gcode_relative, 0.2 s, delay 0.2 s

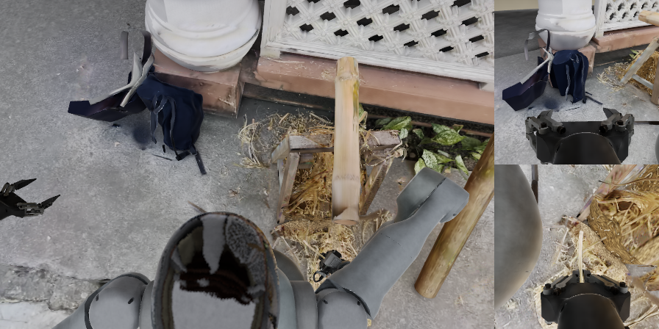R 186 -314 170, 34 13 -93, 79 -57 21, 6. L 297 581 512, 70 -39 -60, -48 -88 1, 97. Camera 28 -25 1428, 38 1 -92, 5 -100 1

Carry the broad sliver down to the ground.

T1 G91 G1 X-2.9 Y-19.7 Z-20.9 A0.3 B1.0 C-0.1 S0.0
